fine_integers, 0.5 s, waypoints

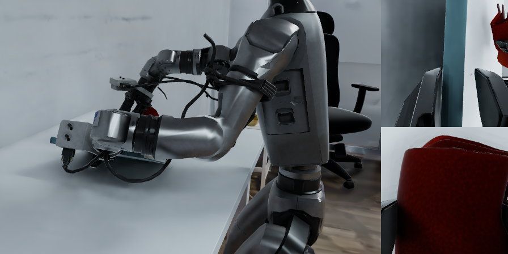R 400 -120 45, 35 44 -82, 77 -64 -1, 62. L 317 125 65, 50 -74 -44, 2 -50 86, 23. Camera -73 788 334, 29 -92 -28, -95 -31 3
39976,-12034,4466,-25159,-11663,-7711,6176,31727,12503,6452,20466,3326,5415,2306

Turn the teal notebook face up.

38033,-4027,4353,-25164,-11655,-7675,2124,31836,13135,3539,22871,2347,6251,5035
